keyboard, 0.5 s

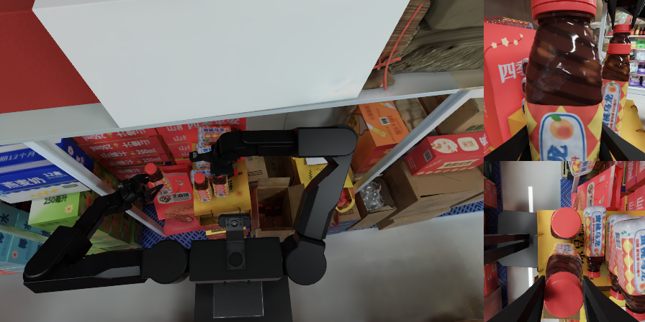R -108 844 399, -35 94 -3, -11 -1 99, 36. L -347 964 415, 86 -10 50, 50 -1 -87, 55. Camera 1699, -2 89 46, 100 2 0

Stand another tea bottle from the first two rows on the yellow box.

R> f25 x36 L> x40
